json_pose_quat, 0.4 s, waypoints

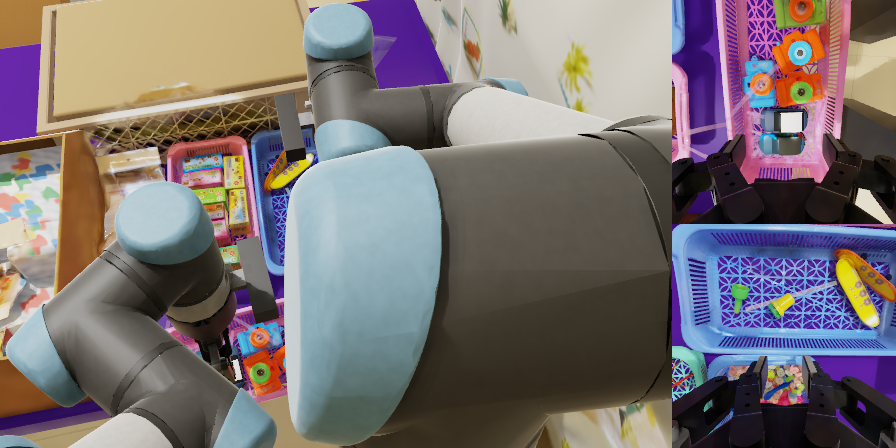R 527 -62 93, 5 -2 -100, 99 10 5, 32. L 286 117 97, 0 0 -100, -98 -18 0, 69. Camera -2 -3 806, 54 -5 -84, -10 -99 0
{"right": {"position": [0.527, -0.062, 0.093], "rotation": [0.025, 0.671, 0.741, 0.009], "gripper": 0.032}, "left": {"position": [0.286, 0.117, 0.097], "rotation": [0.000, 0.769, -0.639, 0.001], "gripper": 0.069}}

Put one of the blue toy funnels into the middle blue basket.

{"right": {"position": [0.534, -0.218, 0.090], "rotation": [0.112, 0.505, 0.856, -0.014]}, "left": {"position": [0.285, 0.117, 0.097]}}
